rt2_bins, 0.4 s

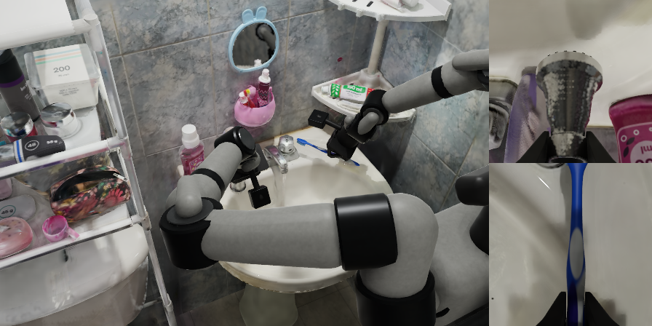R 496 -136 51, 40 9 -91, 57 -81 17, 11. L 502 143 89, 47 0 -89, -2 100 -1, 20. Camera -175 434 891, 63 -29 -72, -42 -91 0

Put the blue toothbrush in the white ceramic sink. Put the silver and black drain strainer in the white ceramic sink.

0 128 128 128 128 128 128 255 128 128 127 128 128 128 255
